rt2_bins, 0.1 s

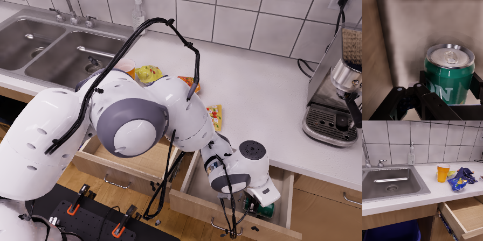R 410 -509 52, 1 -25 -97, 100 5 0, 58. Camera 3 -385 942, 59 24 -77, 38 -92 0

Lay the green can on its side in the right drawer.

0 128 128 128 128 128 128 204
